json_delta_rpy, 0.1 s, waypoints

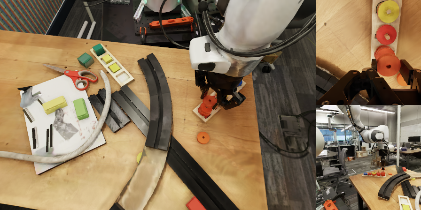R 567 100 83, -1 0 -100, 77 63 0, 36. Camera 805 -63 535, -45 3 -89, 5 100 0

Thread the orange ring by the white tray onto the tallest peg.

{"arm": {"position": {"x": 0.3, "y": -1.3, "z": -2.2}, "rotation": {"roll": -0.1, "pitch": -0.2, "yaw": -0.5}, "grip": 0.00}}
